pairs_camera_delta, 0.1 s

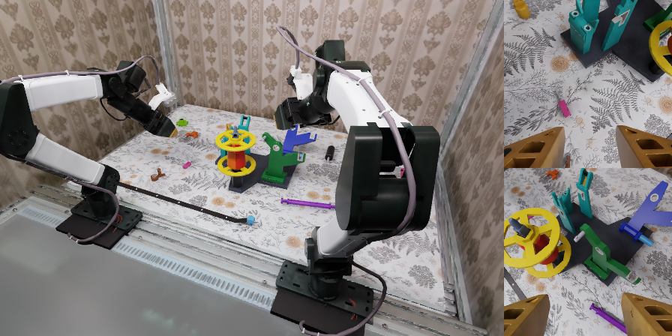R 100 -114 740, -34 16 93, 92 -15 36, 52. L -246 -113 904, 62 41 67, 54 39 -74, 38. Camera 598, 0 -82 -58

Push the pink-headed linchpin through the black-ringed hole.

R: position x=+14 y=+0 z=-12 rotation rx=+8.8 ry=-11.0 rz=-5.3 grip=+1 | L: position x=-5 y=+20 z=+36 rotation rx=-0.9 ry=-15.2 rz=-3.4 grip=-1
